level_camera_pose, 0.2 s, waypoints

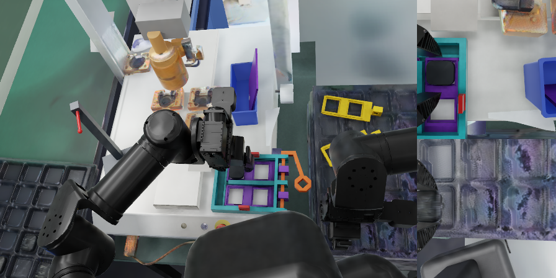R 128 988 273, -3 100 7, -9 6 -99, 42. L -97 914 424, 6 99 13, 99 -5 -12, 49. Camera 967, -15 86 48, 98 18 0
R532747318497600507491506401042 L476728356506599513599495488049

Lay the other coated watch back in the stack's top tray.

R532747318497600507491507401000 L476729356506599513599496488048
